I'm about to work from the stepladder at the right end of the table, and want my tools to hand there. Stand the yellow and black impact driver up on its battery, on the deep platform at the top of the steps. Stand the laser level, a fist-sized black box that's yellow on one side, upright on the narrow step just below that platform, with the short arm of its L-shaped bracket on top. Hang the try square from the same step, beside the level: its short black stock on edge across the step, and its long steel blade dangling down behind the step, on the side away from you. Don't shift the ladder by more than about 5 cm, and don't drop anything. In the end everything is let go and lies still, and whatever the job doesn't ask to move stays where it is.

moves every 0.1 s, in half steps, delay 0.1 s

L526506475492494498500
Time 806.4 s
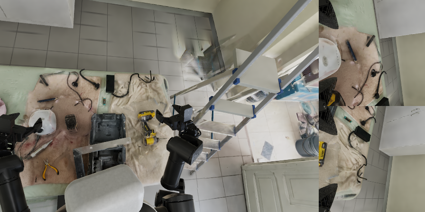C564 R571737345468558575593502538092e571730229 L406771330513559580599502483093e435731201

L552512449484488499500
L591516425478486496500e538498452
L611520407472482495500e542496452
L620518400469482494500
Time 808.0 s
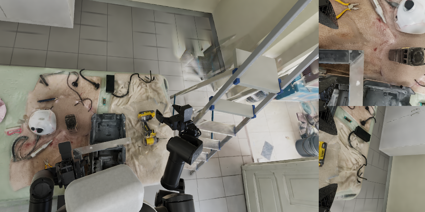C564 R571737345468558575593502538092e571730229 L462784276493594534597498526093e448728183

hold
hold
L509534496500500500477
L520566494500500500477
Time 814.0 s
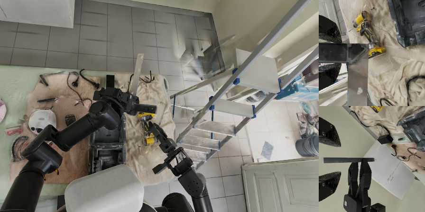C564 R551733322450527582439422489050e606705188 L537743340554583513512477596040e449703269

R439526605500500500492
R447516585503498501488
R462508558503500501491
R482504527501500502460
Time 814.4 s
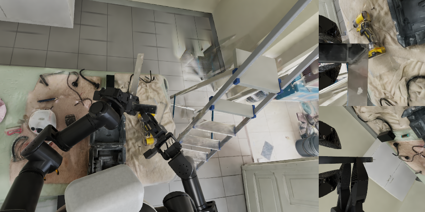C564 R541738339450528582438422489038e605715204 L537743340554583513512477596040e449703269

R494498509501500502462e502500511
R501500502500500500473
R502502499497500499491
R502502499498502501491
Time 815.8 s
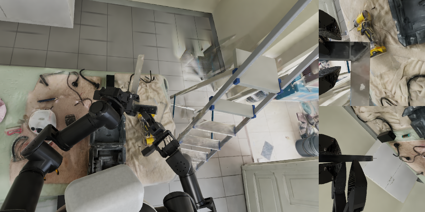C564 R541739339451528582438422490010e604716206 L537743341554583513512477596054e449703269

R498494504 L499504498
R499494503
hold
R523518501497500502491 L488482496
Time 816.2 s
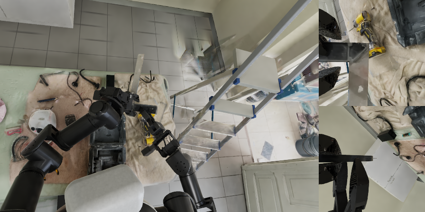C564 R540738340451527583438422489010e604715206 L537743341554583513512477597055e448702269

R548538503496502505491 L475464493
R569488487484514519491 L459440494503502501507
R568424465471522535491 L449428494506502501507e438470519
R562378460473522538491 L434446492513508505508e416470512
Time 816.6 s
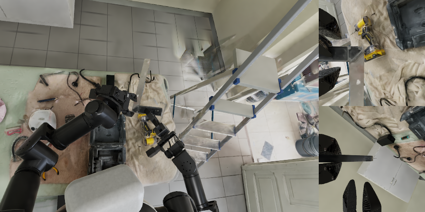C564 R549737338452530583448415500010e606713203 L532735338554583511513478597058e443701270

R564384459472522537491 L420472490522516511505
R566388455471522539491 L424510485525520515500
R568390451472522541491e500474451 L431532484526522516500
R575398443475524541491 L433544481524524517500e417496472
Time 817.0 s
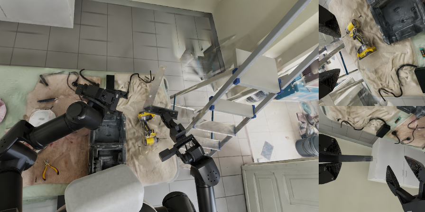C564 R563711327456535582482406530010e606708192 L516732336548585520529463588063e425698269

R576406438478524542491 L431542482524524517500e416490470
R582418432479524544491 L430540483524524517500
R587424428482524544491 L431540484524524517500
R593432424482524544491 L429544481522524521500
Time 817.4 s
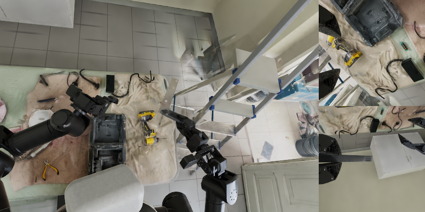C564 R579693314457534584520413546010e600706182 L502740333542587527549453574063e410696262

R592436419483524546491 L428542479520524522500
R596444417486526546491 L426542478517522525506
R598450413487526545491 L423542480515522529506
R602454412489526547491 L428540479513522530509
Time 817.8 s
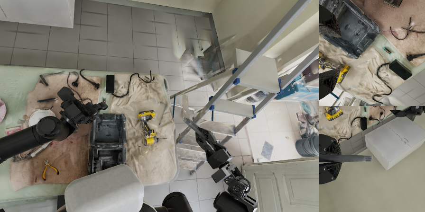C564 R597682297459529587556433549010e592706173 L487748329531589533568455558067e399693256

R606454415490528546491 L427536482512520531507
R609454418490530546491 L428538479508518533509
R611454421490530546491 L428536479507516534507
R615452431495532545491 L430536480504516534510
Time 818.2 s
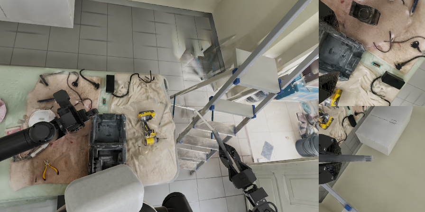C564 R618673280468523592584463539010e589702167 L472756325514592536584470545076e393690252

R618450438498536543491 L431534482504516534508
R625452455502540538491e530488508 L430534483505516535511
R629452472505542535491e543496524 L429536481503514537508
R603452485508534526491 L444530483503512529508
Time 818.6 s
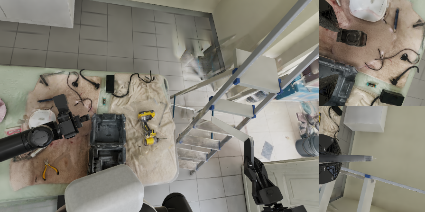C564 R643664271490516598599492512010e593697166 L458763322494592539594492534087e391688251

R579462487506526520491 L458522485502510520505
R539478493504512509491 L477510491501506512500
R511488498 L493502497
R500494500
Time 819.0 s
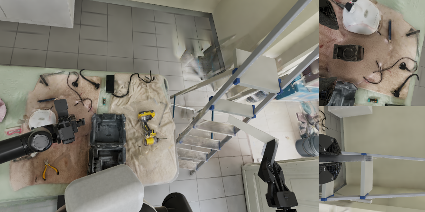C564 R653660270500514599600500500010e598696169 L452765321487591540595500530091e390687250

R502496499
R502496499
R500496500
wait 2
R507502534503502501491 L498516504
R512506570 L495532511
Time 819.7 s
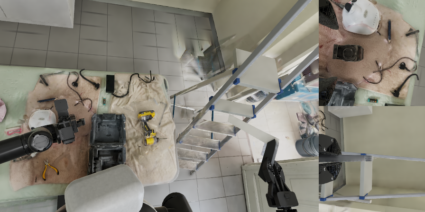C564 R655659272502512599600499498010e600697171 L453766321487590541596500530091e390688250

R510514612503502501491 L491552516
R515518635503504501491 L491564518
R511524643503502501491 L489570520
R511528643503502501491e542526593 L489570520
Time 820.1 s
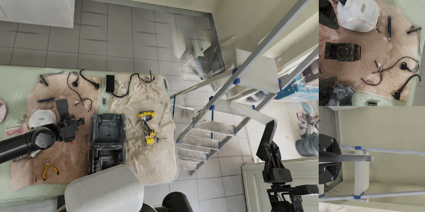C564 R658662293505511599600499495010e607700181 L452775325487590541596500529091e393690251

R505562623501502502491e515536575 L489566520
R495588605501502502491 L488564518497502499500
R496614590 L490554517
R493620585498502504491 L489546515
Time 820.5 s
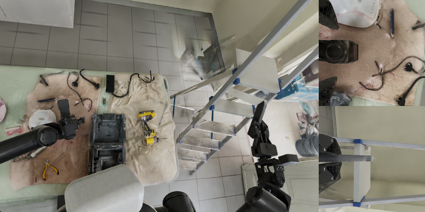C564 R661677319508509599600499492010e610707195 L450789330488591541596500528091e397694253

R492622583496504505491 L495540513500498500494
R490620584 L492538510500498500494
R493602585482500502491e510510561 L496522505500500500495
R497588584466502504491e538484573 L496508501
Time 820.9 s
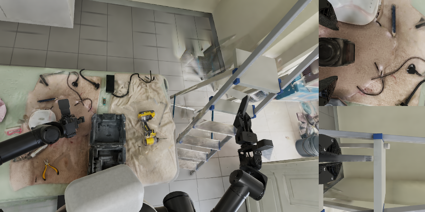C564 R661703335511517598599501489010e610709204 L449795332488590541596500529087e400696255

R499546583459500504491
R500540578450498505491
R501534555452498504491
R499534534453498503491
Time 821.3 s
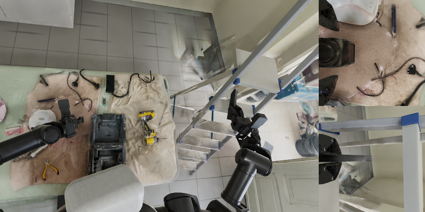C564 R662713349510549587599501488010e621699220 L449795332488591541596500528086e400696255

R501536519463498503491
R501526516472498502491
R500518507484500501491
R499504503
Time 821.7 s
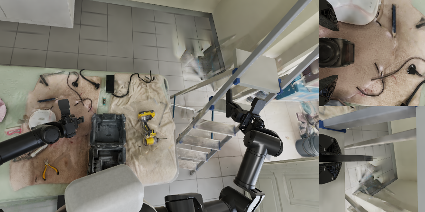C564 R662719352508566575599500489010e627687231 L449795332488590541596500529086e400696255

hold
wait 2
R497510495
R495518489
R498522487
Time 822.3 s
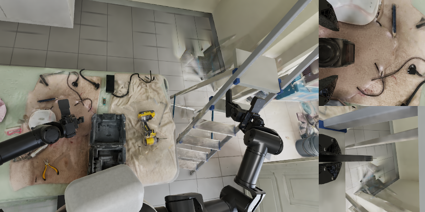C564 R661721351508566575599501489010e627687231 L449795332488591541596500529086e400696255

R499518488
R500514493
R501512497
R502506499501500497531 L500500500500500500460
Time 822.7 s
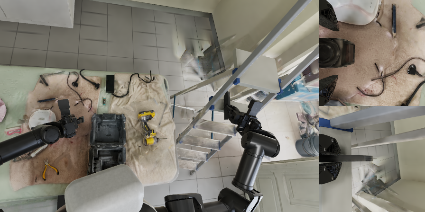C564 R661724350508566575599500489010e627689229 L449795332488591541596500529086e400696255

R500502500499500498531 L500500500500500500460
R499502498500500500526 L500500500500500500460
R501504497500500500510 L500500500500500500460
R501506497 L500500500500500500460
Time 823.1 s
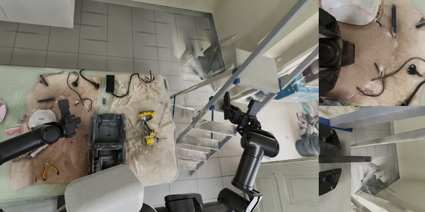C564 R662723350508565575599500489039e627690229 L449795332488591541596500529057e400696255

R501506497 L500500500500500500460
R499504498 L500500500500500500460
hold
R496480473 L500466500
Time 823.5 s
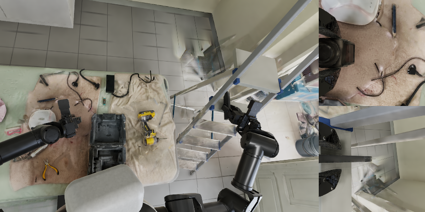C564 R661724350508566575599500489039e627690227 L449795332488591541596500529057e399695254

R494458449 L500432500
R492426425 L514386510503504498490
R490412408 L526356516508508497490
R463424411502480496505 L566372503514526495490e478474496
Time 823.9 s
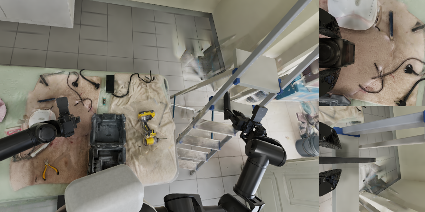C564 R659712335508567574599500489039e627689219 L450778330488591540597501526057e395691254

R438446421501462494505 L601398491517542493490e491488497
R425490437496454491509 L627426473516552491490
R414512457498448489507 L630438471517556493490
R406526463496446491510 L632440472520556494490
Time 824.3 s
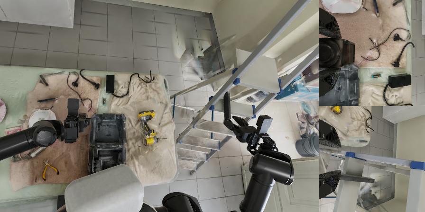C564 R642706324485565574597495524047e628685206 L471763325507586550600496491057e394688255

R409526463496446491507 L635442470519556492490
R408522466496444491510 L635442470517556493490
R410522465496446491507 L632442472519556492490e535506529
R408524466497446492510 L633440471519556492490e539506532
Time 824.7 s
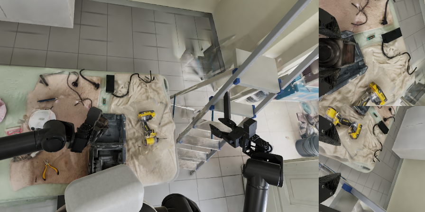C564 R623709317462568562579490560058e628681198 L498754318532579551587496451057e399686261

R405524468497444492507 L633438471518556490490
R405524468497444492510 L636434472519556492490
R405522468497444492508e509498523 L632436472520554494490
R405522468497444492511e510498532 L634440469519556492490e564490543
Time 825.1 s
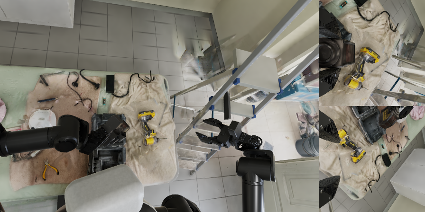C564 R603714309444572541547487587069e629678200 L524744311555572542561500420057e409685268

R404516474500444493508 L629442469519556492490e569490540
R405516471499442491510 L632438472518554490490
R405518471497442492507 L633434471519554492490
R423516476498454494507 L608448477515544494490
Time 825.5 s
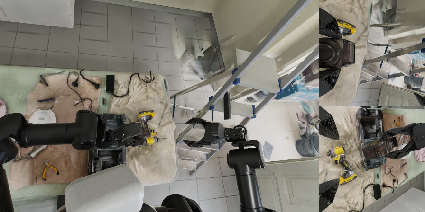C564 R583717303436576515506486599080e631675207 L550735304572565523524508403057e422682276

R440512480499466496505 L584458481513534494490
R469506490499482498500 L544474494508518494490e528494510
R489500498499494498500 L520482501503504498490e511502502
L508486502
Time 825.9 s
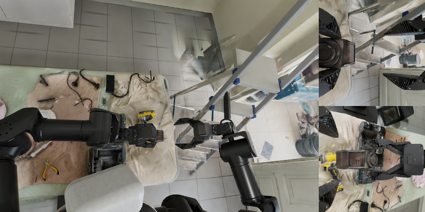C564 R576719301437577504491487599084e633672213 L559732301575564515509512401057e430679280

L511482502
L510484500
L508484502
L507488500
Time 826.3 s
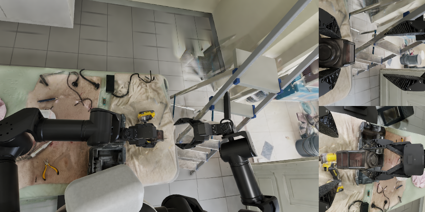C564 R576719301437577504491487599084e633672214 L560731301576563515510513401057e430679280

L504492499
L503496498
L502496499
hold
hold
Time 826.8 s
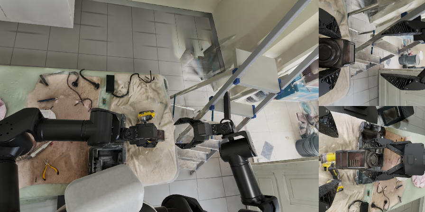C564 R575718301437577505491487599084e633672214 L560730301576563515510513401057e430679280

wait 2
R480526502
R460552501
R441580495
R431592494497498502500
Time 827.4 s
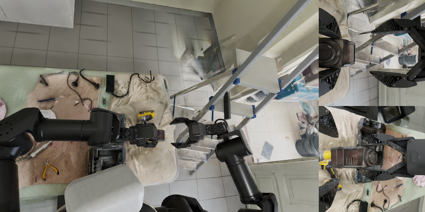C564 R568726303437577507492485599084e633671216 L560730301576563515509513401057e430679280

R443576491494496502492
R463556489494498499492
R485528496497500499460
R497512492497500499460
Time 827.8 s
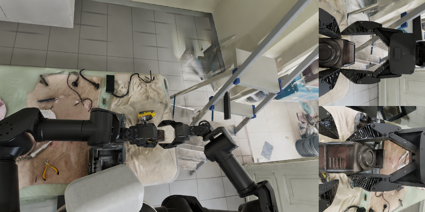C564 R560737302436577504491487599071e634668222 L560730301576563515509513401057e430679280

R501504497498500501460
R501504497498500501460
R501504497500500500460
R501504497500500500460
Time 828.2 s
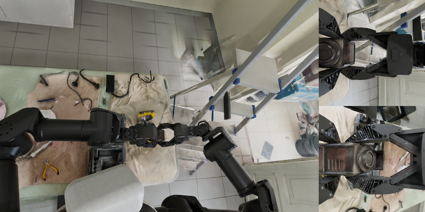C564 R560737302436577504491487599057e634668222 L560730301576563516510513401057e430679280

R501504497
R502504499
R502504499
hold
hold
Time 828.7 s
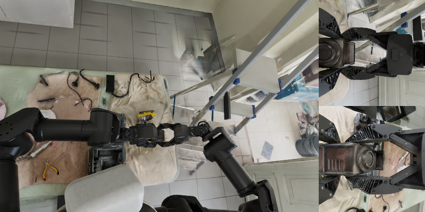C564 R560737302436577504491487599057e634668222 L560730301576563516510513401057e430679280

hold
L501500502502500499520
L501500502502500499520
L500500500500500500518
R495490503 L493514500498500504509
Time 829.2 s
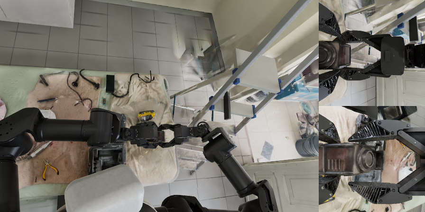C564 R561739301437577503490488599057e634668222 L561728301577561516509513401074e430679280

R495490503 L494512499
R496492505 L494508499
R497494502 L496506498
R498496504 L499504498
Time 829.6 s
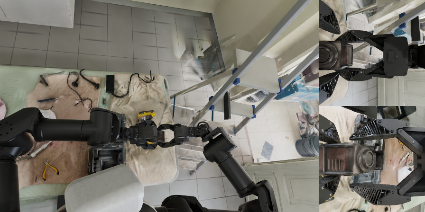C564 R560738302436577504491488599057e634669221 L561729301577562516510513401076e429678280

R526476499 L477484494
R555456499500504500490 L452464490
R598454505505526507490 L424438492
R625460506508546512490 L407426489
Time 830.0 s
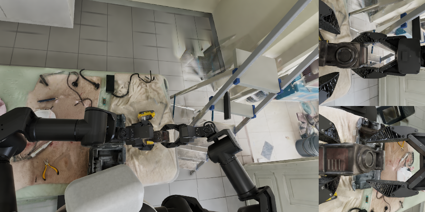C564 R570731301435576508496487599057e632673212 L552724299576563514509512401076e421675278

R639470501509558513490 L397432496
R637474498510558515490e447562395 L394446498e403484450
R640476496509558516490e445556417 L389462501e402494439
R640474498509560516490 L390468503
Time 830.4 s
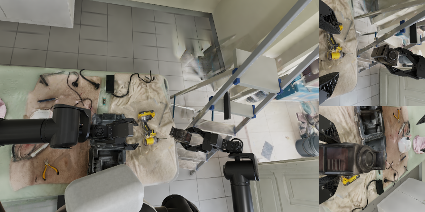C564 R598726301437567539538483591057e623684192 L530713297577563514509512401076e402670269

R638470500510560515490 L387472505
R637470498510558515490 L387472505
R639472497510558515490 L407476506
R639472497510558515490e468538488 L429482506
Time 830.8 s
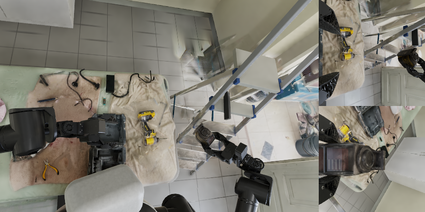C564 R626720300453557567573483566057e615691183 L508708298576563515509512401076e387667255

R639472494509558516490e473540499 L465488502
R639468497510558515490 L489494502e495508489
R637466498512558514490 L502496499e501510497
R636468496510558515490 L503498498
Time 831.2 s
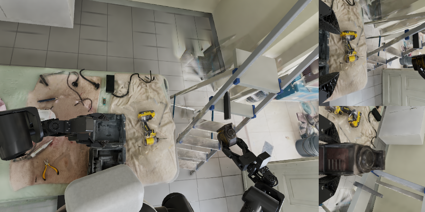C564 R655715300480549585596490528057e612697184 L504707298576563516510513401076e382666249

R630474520510552515490
R623476544511548512490
R587484584507532507490e532520592
R559496610505520507490e535512604
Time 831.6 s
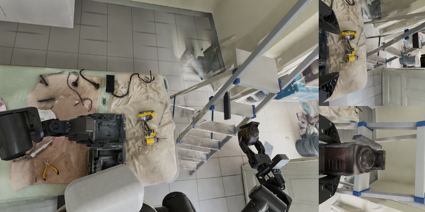C564 R680712307507544590600498493057e615700194 L504707298577563515509513401076e382666249

R530502628505508504490
R517506624
R509512625
R509510625
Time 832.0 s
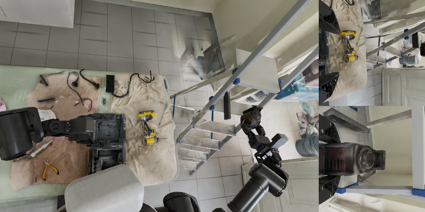C564 R686714332511542590599500488057e621699213 L504707298577562515509513401076e382666250

R505508603
R504506580
R503502544
R499496516e498500518
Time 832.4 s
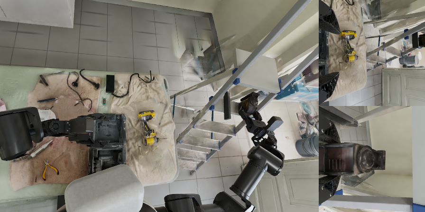C564 R687716348510542590599501489057e624695225 L504707298577562515509513401076e382666250

R499494503e497504509
R499494503
R501490504
R501492502
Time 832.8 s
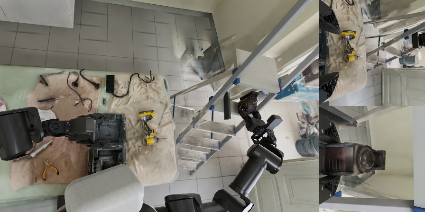C564 R687716348510542590599501489057e624695227 L504707298577562515509513401076e382666250

R501494502
R501496502
hold
hold
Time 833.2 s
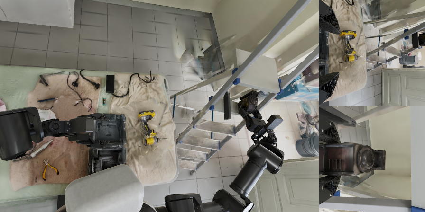C564 R687715348510542590599500489057e624695227 L504707298577562515509513401076e382666250

hold
hold
R500516500
R499530498
R498536497
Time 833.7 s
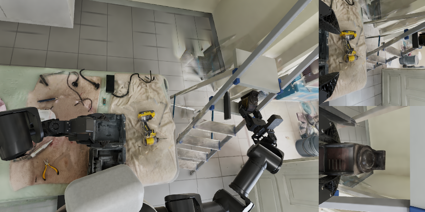C564 R687717348510541591599500489057e624695227 L504707298577562515509513401076e382666250

R499528498
R499516498498500501519
R497508499498500501519
R497508499498500501516
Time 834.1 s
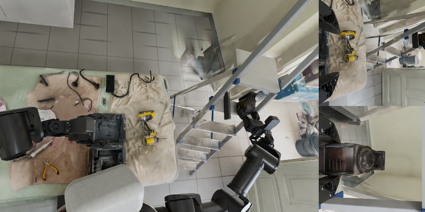C564 R687719348510541591599499489067e623696227 L504707298577562515509513401076e382666250

R498512497497502502507
R499516496
R498514497
R498514497
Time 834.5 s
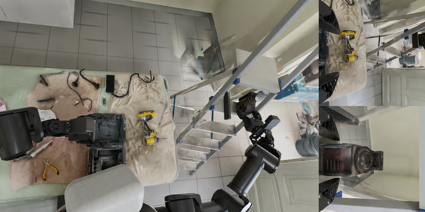C564 R687719348510542590599500489074e623696227 L504707298577562515509513401076e382666250

R498512497
R496492466
R493474437
R494452400
